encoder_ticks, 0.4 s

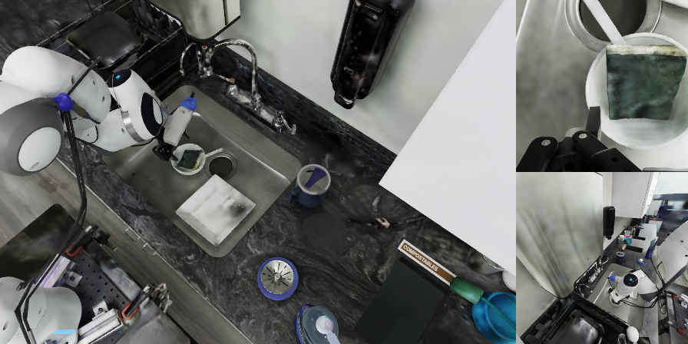R joints 6 34 8 -122 -47 156 -55, 559 137 110, 18 -19 -96, -94 -33 -11, 78. Camera 266 -452 1102, 35 31 -88, 66 -75 0
2121,2431,2140,657,1519,3826,1426,78

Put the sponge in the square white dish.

2148,2470,2096,670,1476,3874,1476,79
